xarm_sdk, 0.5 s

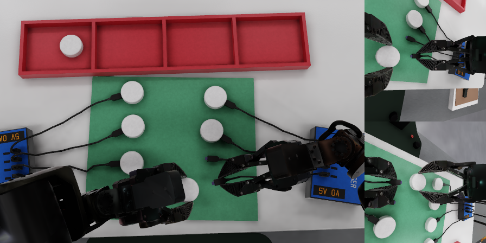R 353 -88 52, -17 72 -67, 97 24 0, 12. L 333 -10 51, 15 -60 -79, -97 -24 0, 48. Camera 298 4 842, 21 -1 -98, 1 -100 1
right.set_servo_cartesian([353.2, -88.2, 52.3, 179.7, -47.6, 103.9])
right.set_gripper_position(107)
left.set_servo_cartesian([332.8, -9.7, 50.5, -179.9, -38.1, -76.3])
left.set_gripper_position(433)

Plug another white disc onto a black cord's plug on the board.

right.set_servo_cartesian([353.2, -88.2, 52.2, 179.8, -47.6, 103.9])
right.set_gripper_position(0)
left.set_servo_cartesian([336.2, -22.6, 50.3, -180.1, -38.0, -82.6])
left.set_gripper_position(303)
